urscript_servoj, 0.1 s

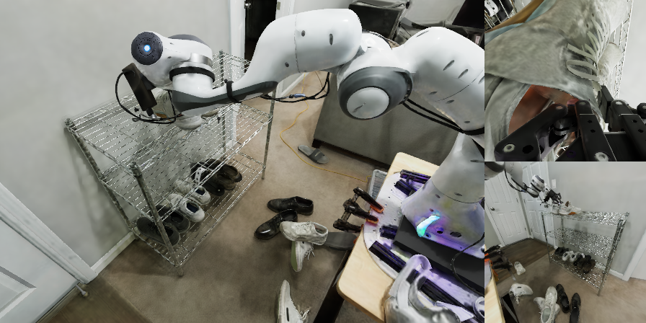R joints 26 62 -8 -43 -44 119 156, 869 193 255, 55 -53 -65, 68 -17 71, 16. Camera 204 665 650, 43 -57 -69, -79 -61 1
servoj([0.4530, 1.0848, -0.1388, -0.7464, -0.7749, 2.0812, 2.7236])
rq_move(208)

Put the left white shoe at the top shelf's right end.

servoj([0.4511, 1.0619, -0.1417, -0.7888, -0.7809, 2.1142, 2.7423])
rq_move(254)
